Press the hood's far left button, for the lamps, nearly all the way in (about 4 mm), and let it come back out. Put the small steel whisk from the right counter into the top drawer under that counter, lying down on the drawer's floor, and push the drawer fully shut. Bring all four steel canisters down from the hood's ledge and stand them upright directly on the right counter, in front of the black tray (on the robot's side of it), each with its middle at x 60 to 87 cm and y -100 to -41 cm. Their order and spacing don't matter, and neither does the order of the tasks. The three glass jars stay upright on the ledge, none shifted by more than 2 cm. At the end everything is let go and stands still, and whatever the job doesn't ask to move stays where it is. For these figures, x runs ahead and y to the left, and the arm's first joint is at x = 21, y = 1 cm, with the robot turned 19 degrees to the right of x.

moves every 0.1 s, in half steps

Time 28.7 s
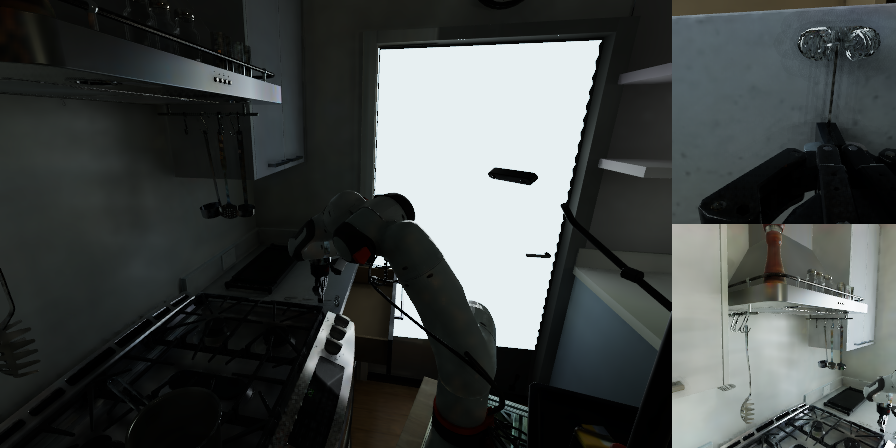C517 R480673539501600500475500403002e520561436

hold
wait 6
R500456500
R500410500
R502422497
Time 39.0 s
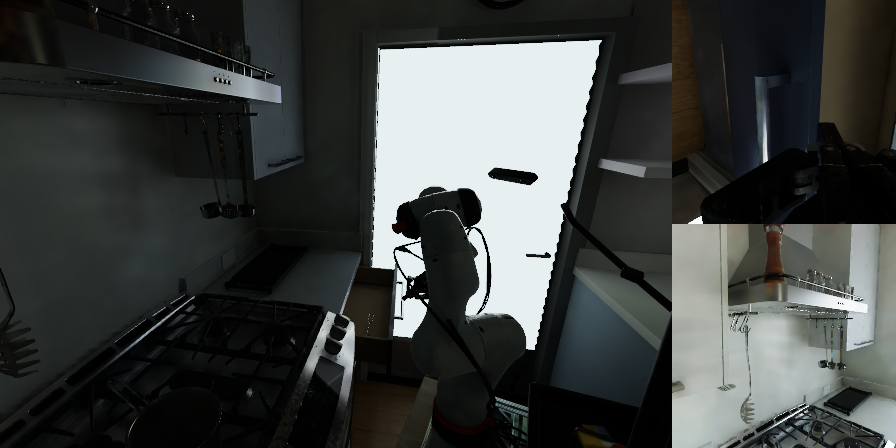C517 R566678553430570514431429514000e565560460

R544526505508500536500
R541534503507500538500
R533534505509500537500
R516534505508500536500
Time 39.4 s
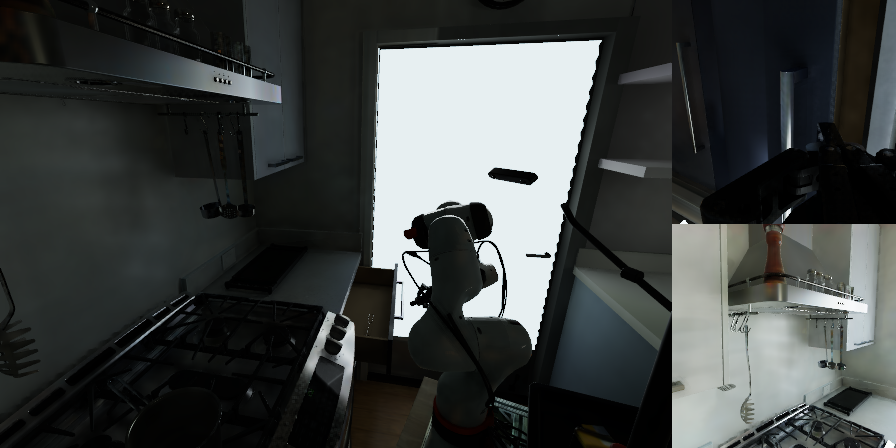C517 R573684552414548518453412510000e577572469

R513538506507500533500
R497546508504500519500
R488556511
R469538511
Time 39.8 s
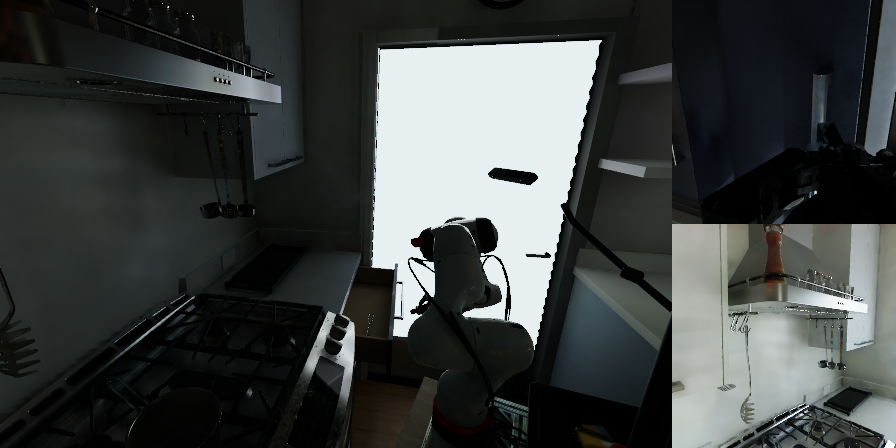C517 R572693553409537518464407508000e583583474

R465520513
R477504509
R484502506
R485502505
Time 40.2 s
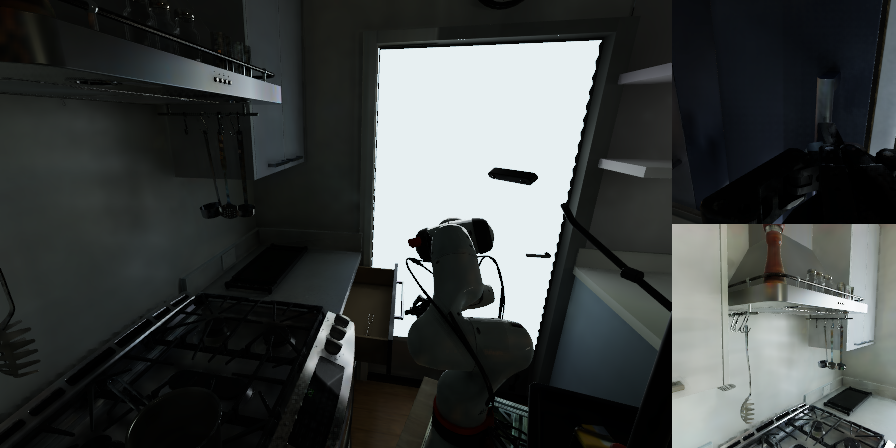C517 R567694554409537518464407508000e581583474

R484502506
R478502508
R470502509
R454502513
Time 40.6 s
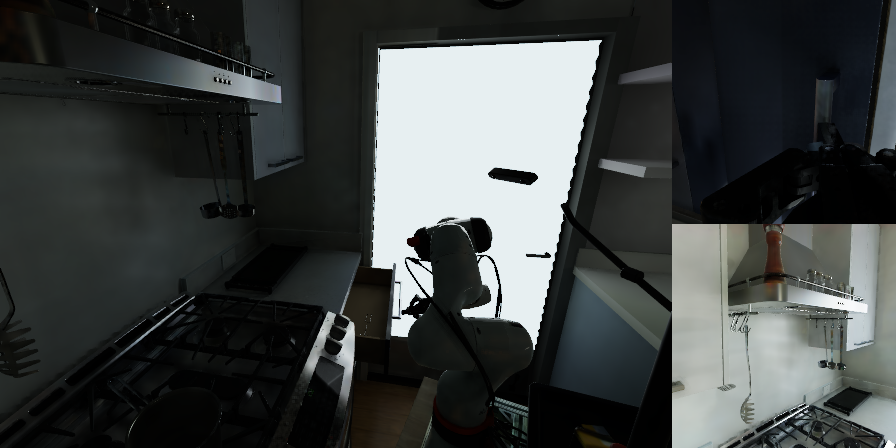C517 R564694555409537518463407508000e579582474

R443502515
R429502518
R423502519
R426502519
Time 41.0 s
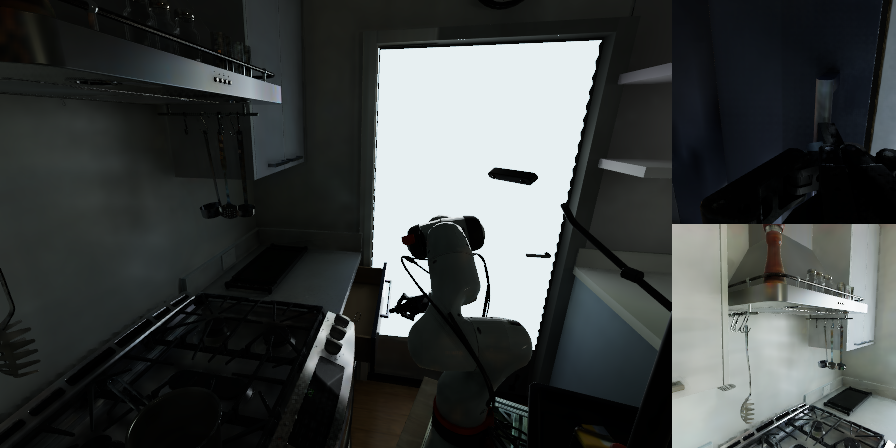C517 R550694558409537518463407508000e574581474

R427502517
R429502518
R429502518
R426502519
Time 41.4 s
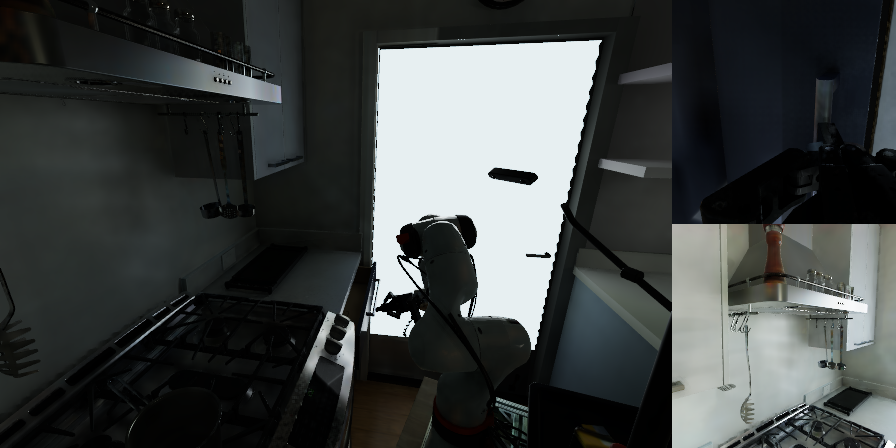C517 R536694560409537518463407508000e568580474

R426502519
R429502518
R433502519
R441502517
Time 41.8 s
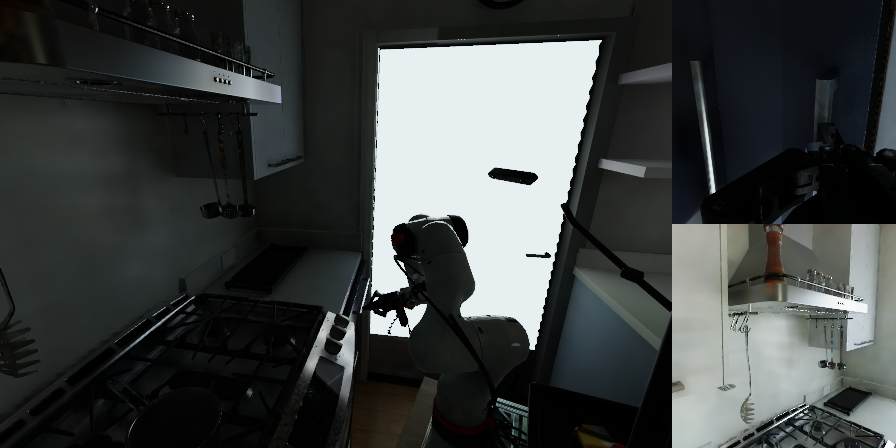C517 R522694563409538518463407508000e563580474

R462502511
R470504509
R475504510
R479504510
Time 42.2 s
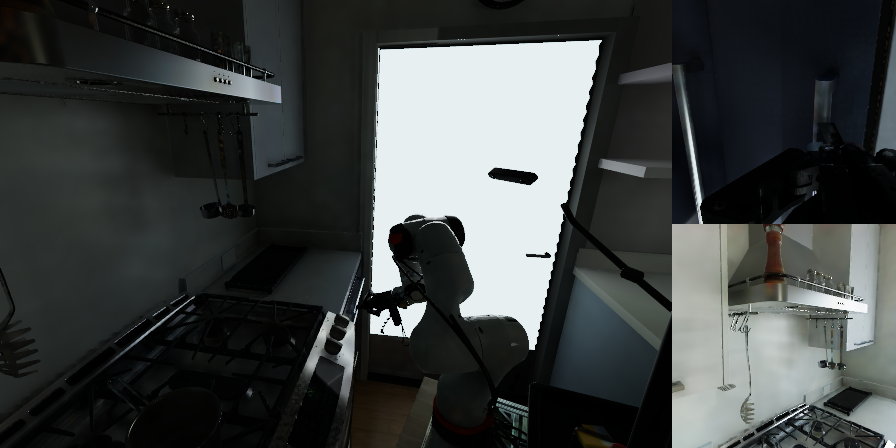C517 R516694564409537518463407508000e561580474

R475504510
R476504511
R485504509
R486504507
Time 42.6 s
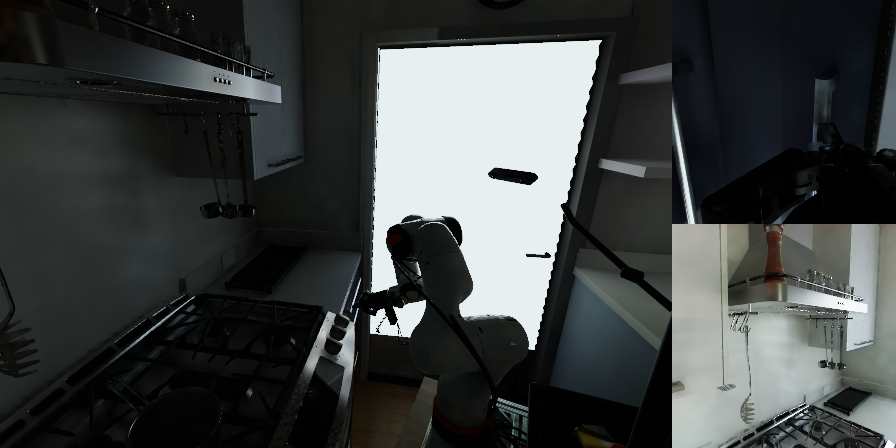C517 R513694565409538518463407508000e559581474

R487504506
R487504506
R484504506
R481504507
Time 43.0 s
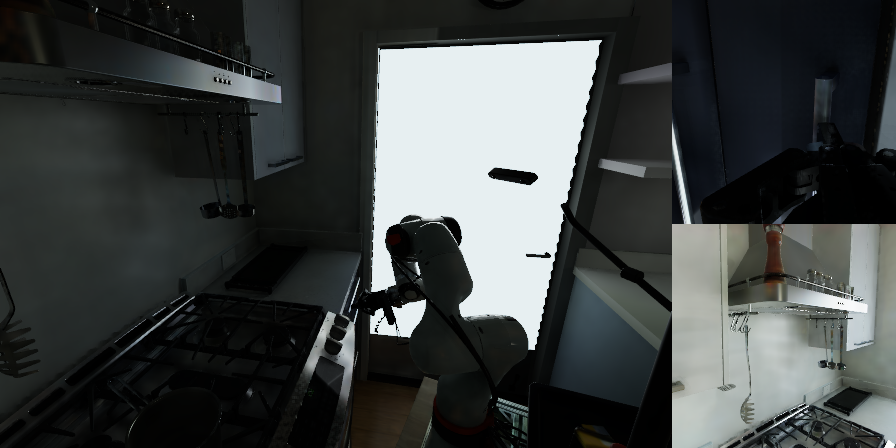C517 R511694566409538519463407508000e559581474

R483504508
R484504506
R484504506
R484504506
R484504506
R484504506
R484504506
R484504506
R484504506
R513480499
R543458492
R547420475507498500500
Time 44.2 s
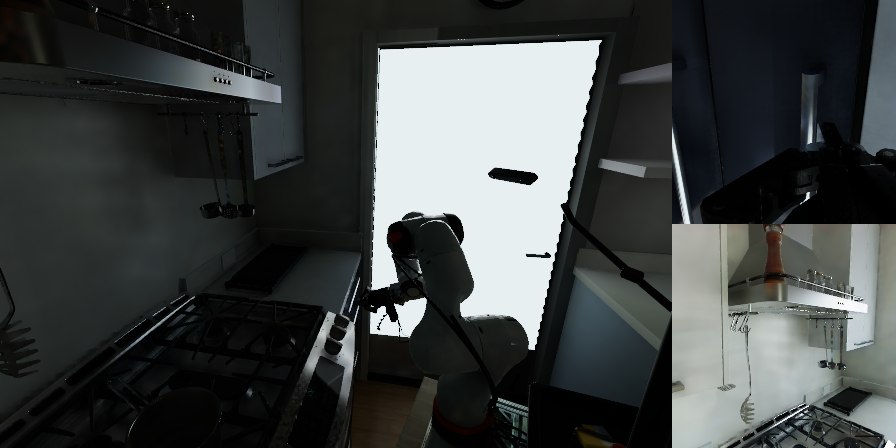C517 R516688565409538519463407507000e560576471

R533400467512494500500
R498396458514494500500
R484400459514494497500
R486400455513496499500
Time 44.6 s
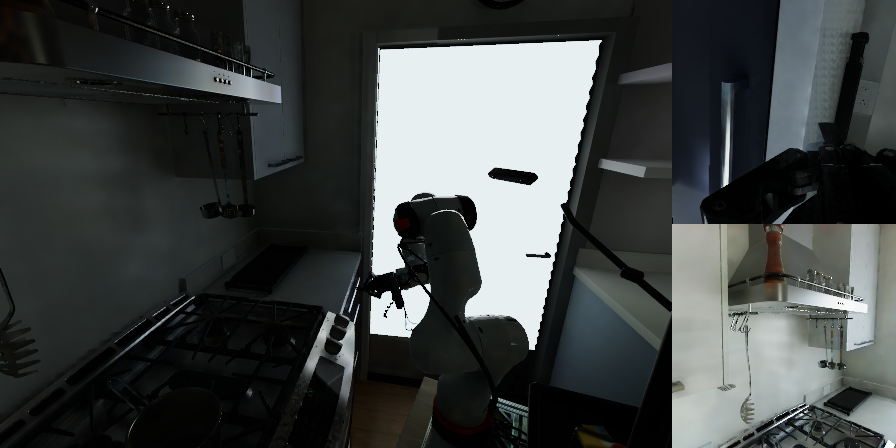C517 R516666557408535518463407495000e562560460

R487400454513496499500
R487402451511498498500
R483404446508498498500
R481406445516496498500
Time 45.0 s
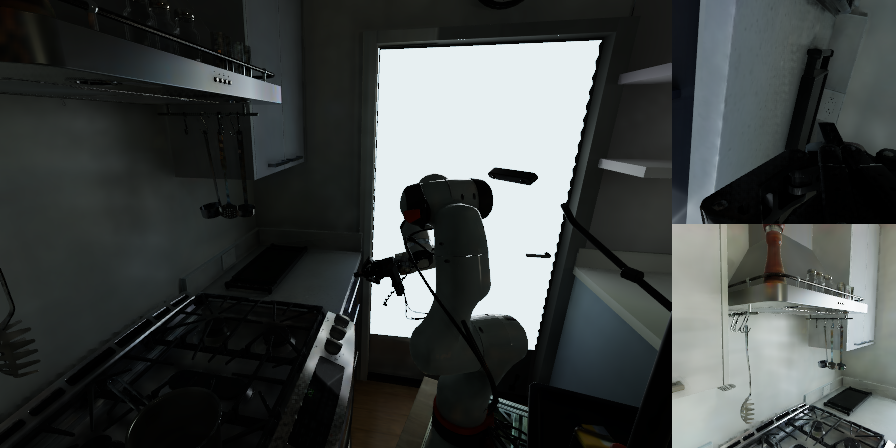C517 R512645547408534519463408486000e563546443

R482410448524496499500
R481414445527498499500
R477412440526498500500
R475408439524498499500
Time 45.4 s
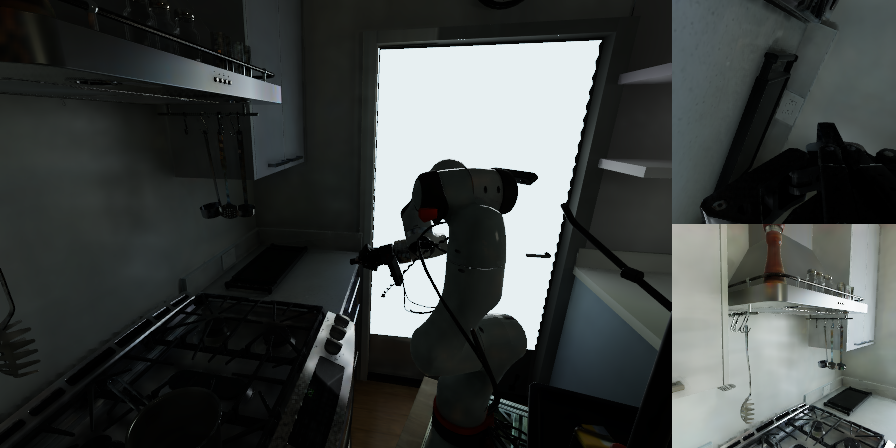C517 R508626535407530522464413467000e566538423

R475410439522498500500
R475412439519498500500
R476412437519498500500
R477412440520498499500
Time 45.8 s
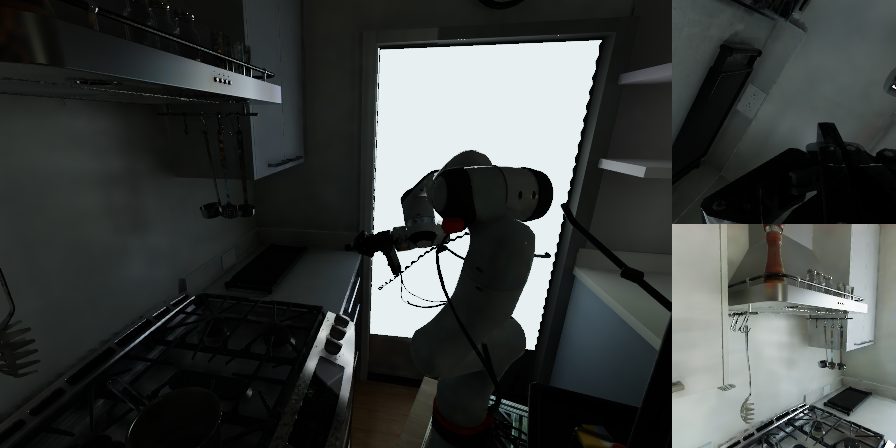C517 R503606522406526524466419453000e571535401

R476412437520498499500
R475412439520498499500
R475412439517498499500
R475410439517498499500
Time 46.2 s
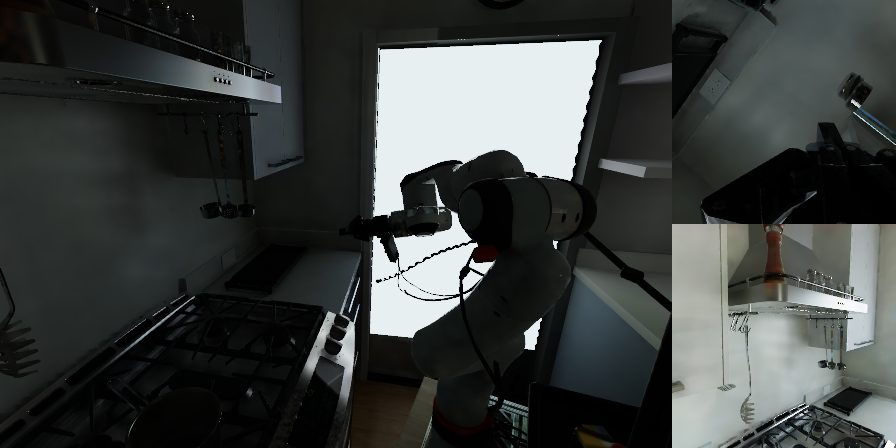C517 R497587509406522525467426441000e576537381

R475410439520498499500
R477412440520498499500
R475412439517498499500
R475412439517498499500
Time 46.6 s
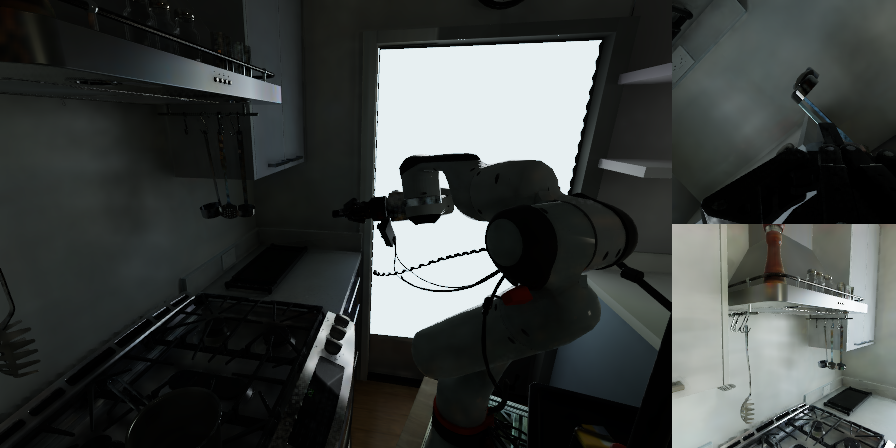C517 R492568496405518525469436430000e581544364

R475412439519500500500
R477410440519498500500
R474410440519498500500
R473408442520498499500
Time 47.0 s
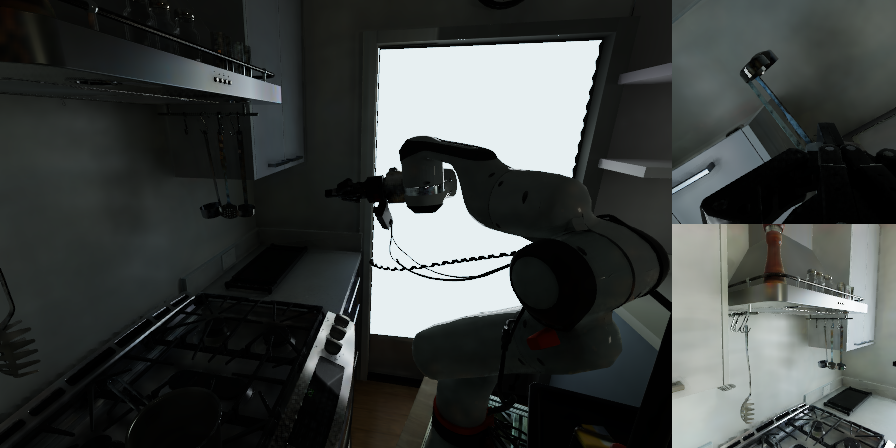C517 R487549483404514525471447420000e584551354

R473410442520500499500
R474408440517498499500
R476408442517498499500
R473408442519498500500
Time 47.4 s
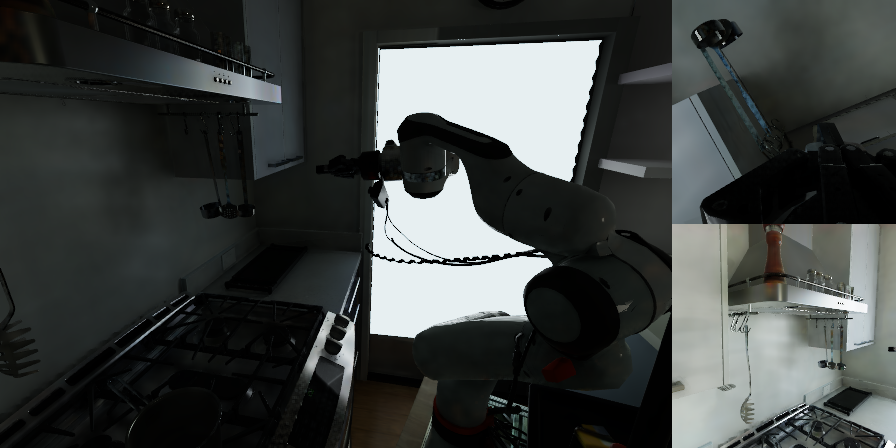C517 R482530470404511525473460413000e586556348

R473408442519498500500
R473410439519498500500
R474406440519498500500
R473406439519498500500
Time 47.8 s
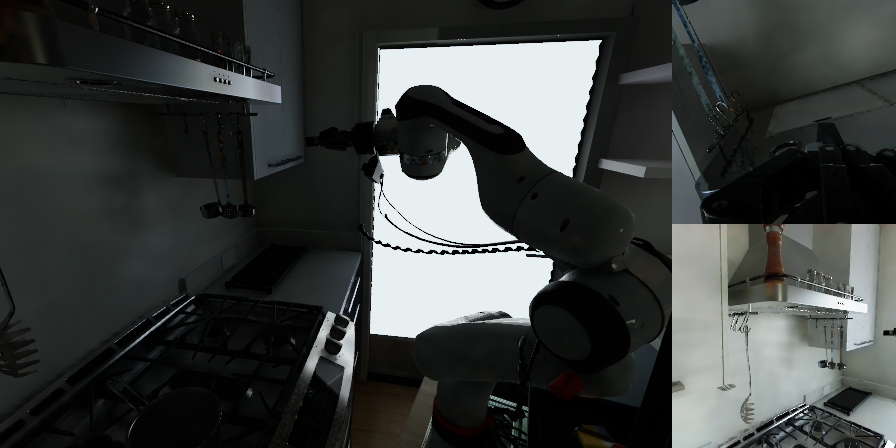C517 R476511456403506524475473407000e586558346

R473408439519498500500
R473408442519498500500
R472406444519498500500
R470406443519498500500
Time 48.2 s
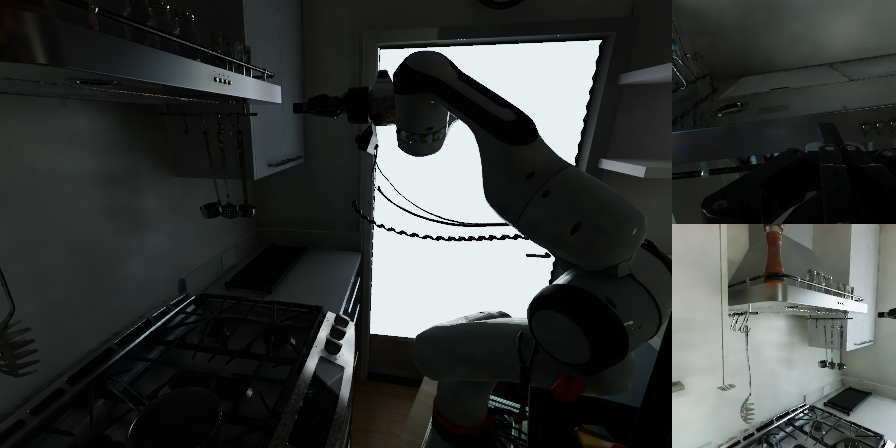C517 R471492443402503522478487403000e585558346

R470404443519498500500
R470406443519498500500
R472404444519498500500
R481444471510500499500
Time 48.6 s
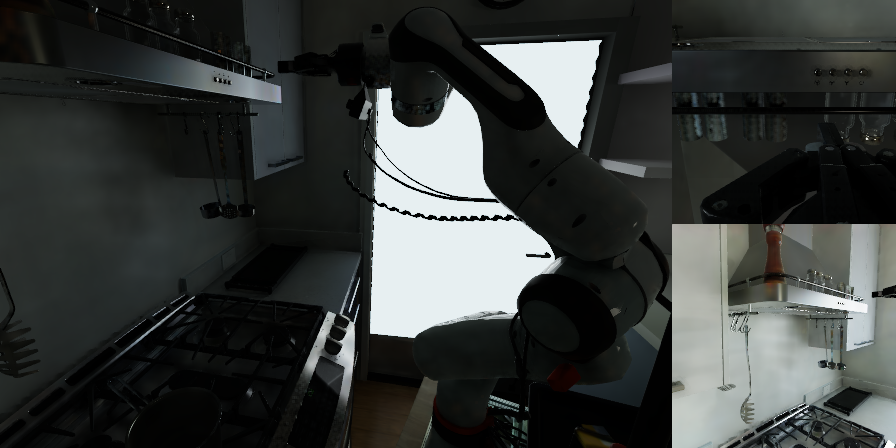C517 R466473431402500520480500402000e582555348

R492482495
R498506511
hold
hold
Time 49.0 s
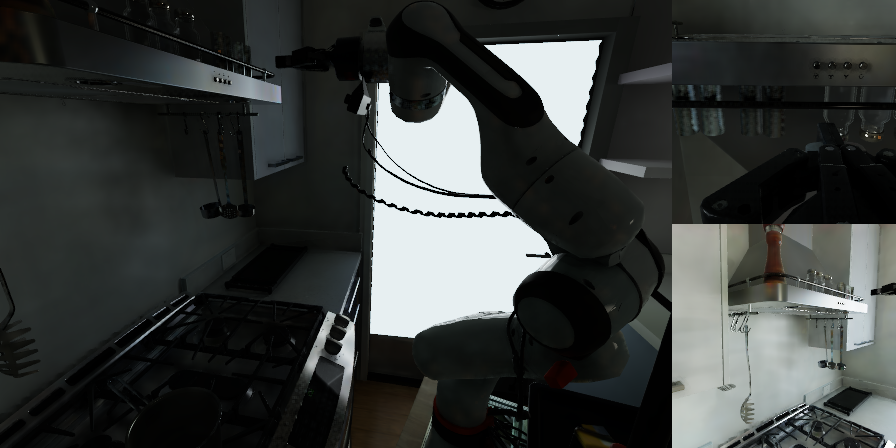C517 R466473431402500521479501402000e581554349

hold
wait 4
R480514483
R462528463
R458532461
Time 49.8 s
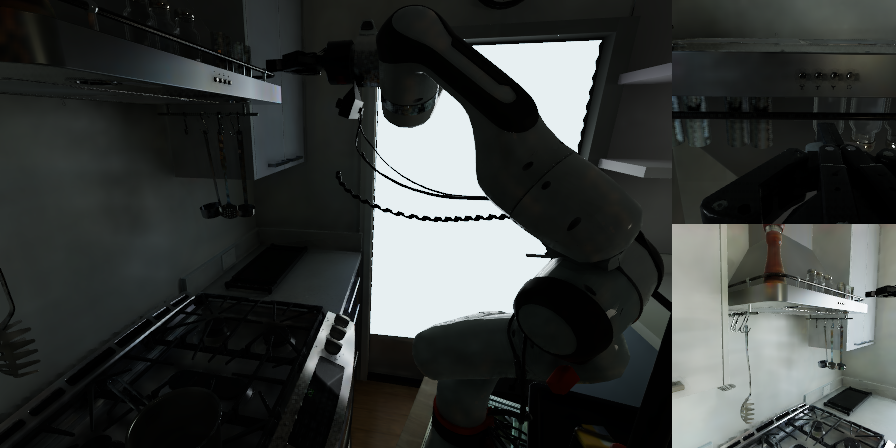C517 R460476426402500520480501402000e581555348

R461532465
R459530468
R461526472
R459516483
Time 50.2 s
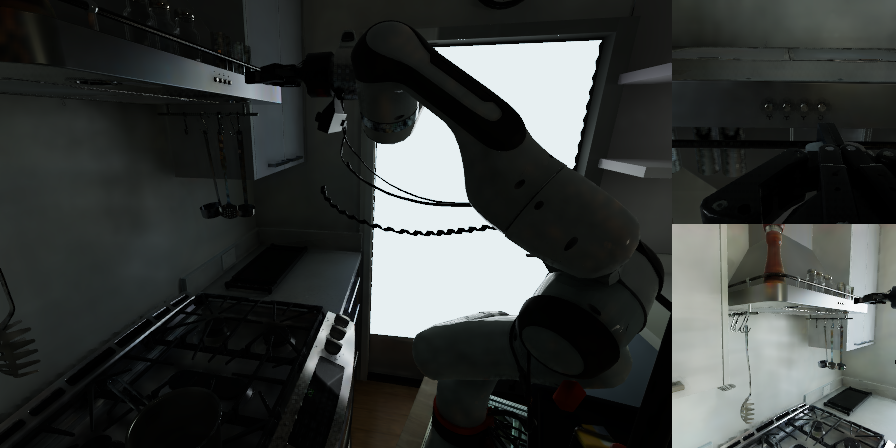C517 R452481420402500520480501402000e579557345

R456510495
R463506502
R470500507
R476496504
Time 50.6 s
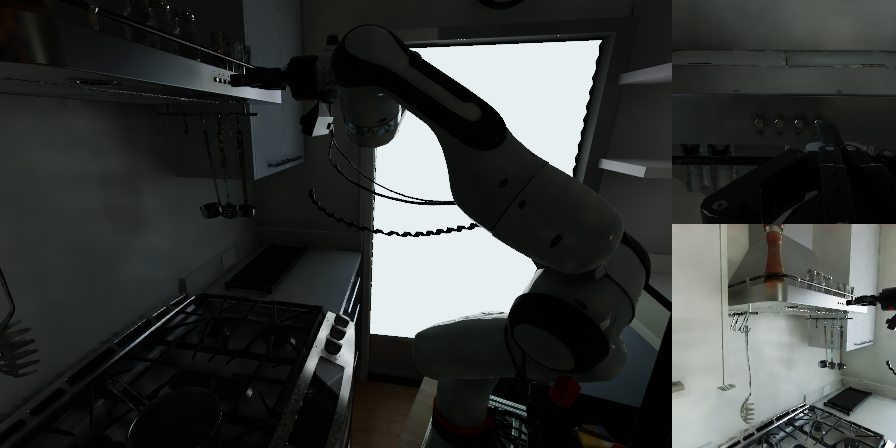C517 R445482420402500520480501402000e576555346

R479498503
R482498505
R486498503
R483500504
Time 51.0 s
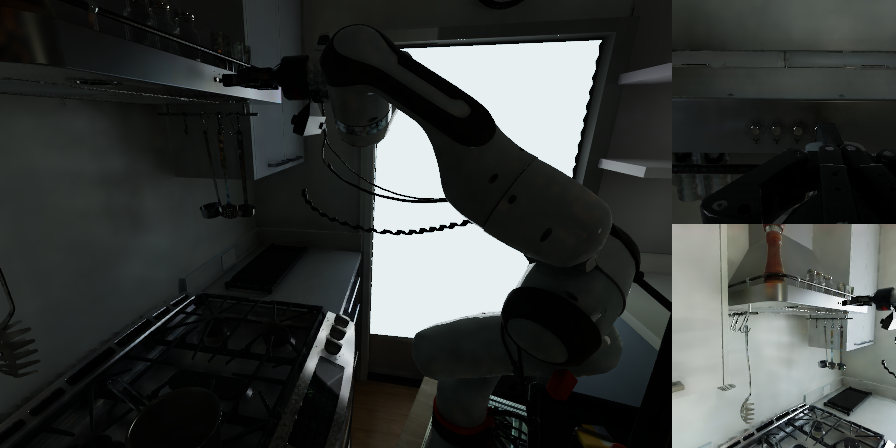C517 R441482421402500520480500402000e575554348

R484500506
R490498501
R491498499
R492500502
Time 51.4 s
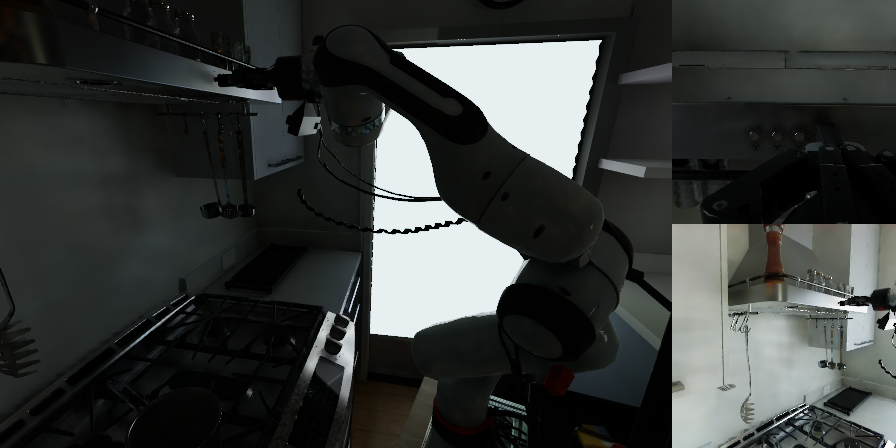C517 R439482421402500520480501402000e573553349

R492500505
R493500503
R494500501
R492500502
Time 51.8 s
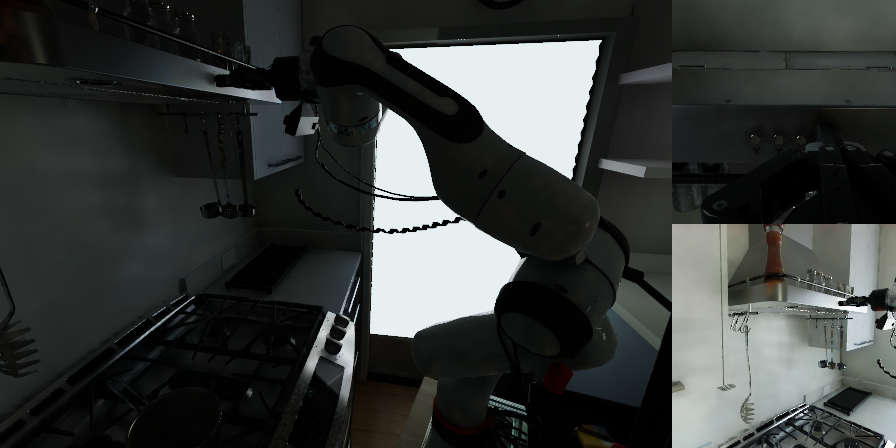C517 R438482422402500520480500402000e573552350

R492500502
R492500502
R492500502
R492500502
R492500502
R492500502
R492500502
R492500502
R492500502
R492500502
R492500502
R519498496
R546496492
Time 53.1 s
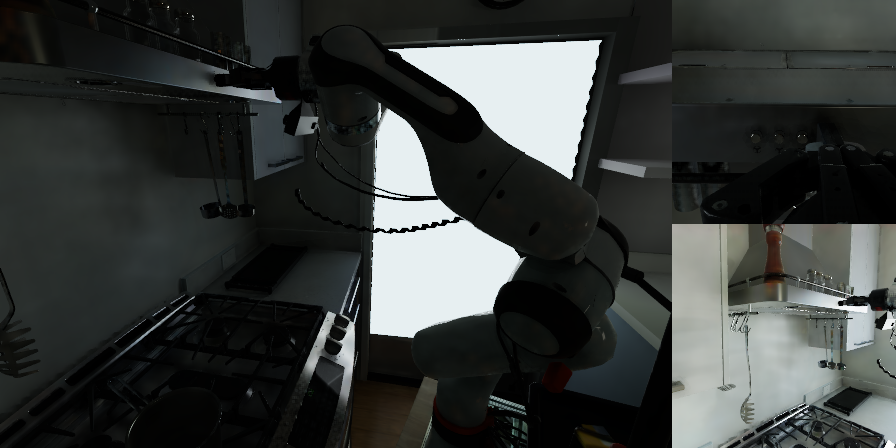C517 R439482422402500521479501402000e572553349

R555486493500510500540
R545480496498520499540
R519468508499534497540
R511460516498540499540
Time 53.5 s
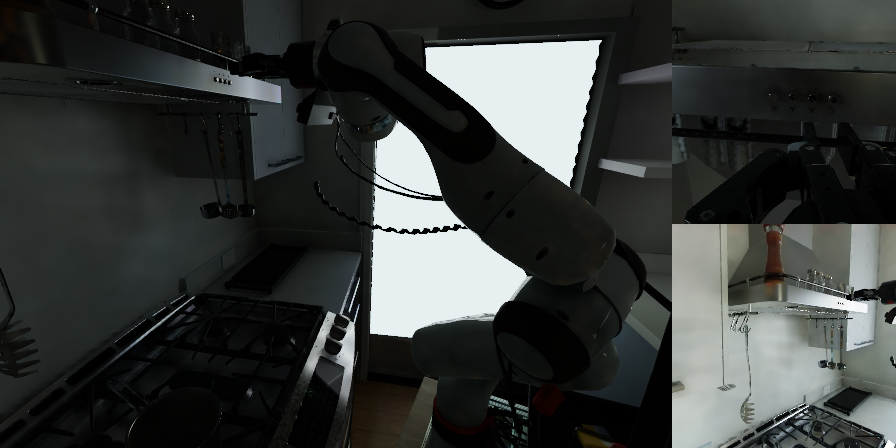C517 R447476422407499536464501407026e570558343

R511454516498540499531
R514454516498538499522
R512458515498538499513
R509462515500540500500
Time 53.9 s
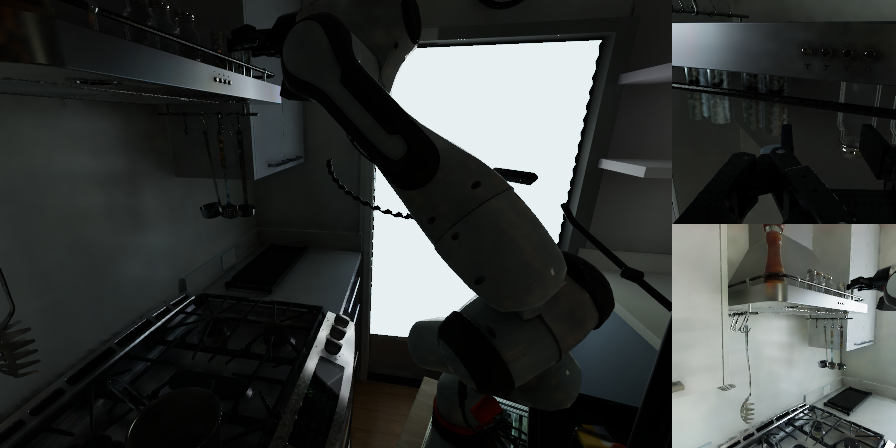C517 R450467426420500560440500420053e554562341

R496464524500536500500
R488462533500530500500
R481472537498516499500
R480484530
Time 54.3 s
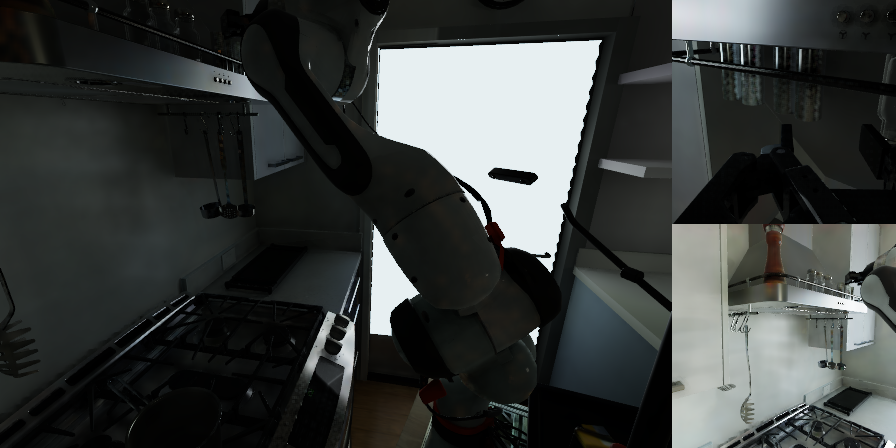C517 R447461433432500573427501432053e541562346

R481494519
R487494513
R486496515
R487496513
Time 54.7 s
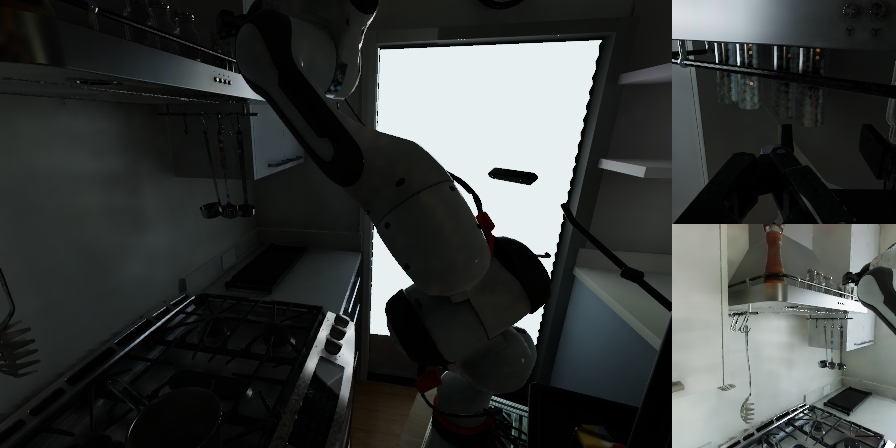C517 R444460436431500573427501431053e540559349

R489496510
R490496508
R491496511
R491496511
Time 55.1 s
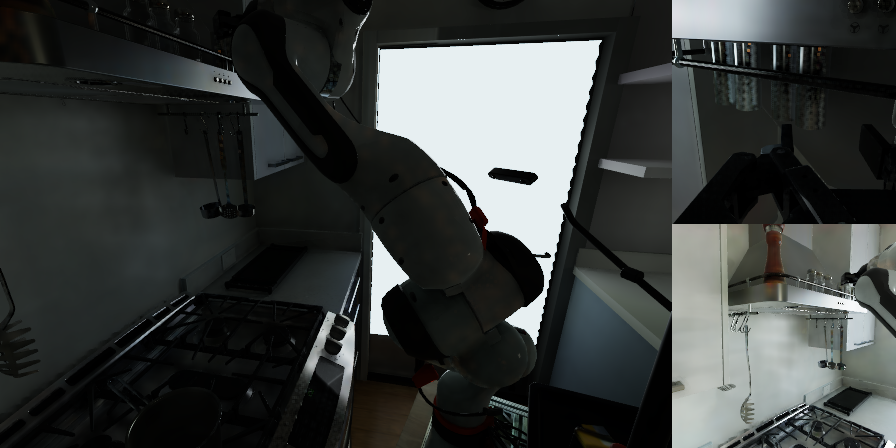C517 R442460438431500573427501431053e539558351

R497496505
hold
hold
hold
